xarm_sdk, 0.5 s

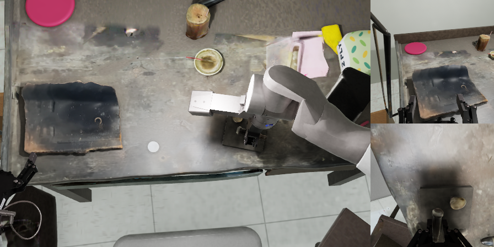R 402 -153 50, 1 1 -100, 96 -29 0, 16. L 359 333 152, 92 -26 -28, -26 -97 5, 70. Camera 162 6 1023, 27 -2 -96, -6 -100 0
right.set_servo_cartesian([401.5, -152.8, 49.5, 179.9, -0.8, 73.2])
right.set_gripper_position(190)
left.set_servo_cartesian([359.4, 333.1, 152.5, 170.0, -73.4, -5.3])
left.set_gripper_position(850)

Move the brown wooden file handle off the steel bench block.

right.set_servo_cartesian([407.5, -223.2, 45.7, 180.2, -0.3, 64.5])
right.set_gripper_position(0)
